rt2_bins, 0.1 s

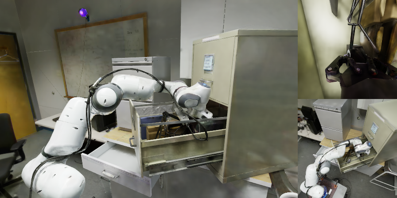R 638 -272 204, 13 26 -96, 72 64 27, 42. Camera -192 -533 662, 82 52 -25, 53 -85 -3

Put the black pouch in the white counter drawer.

0 133 125 134 119 123 128 250
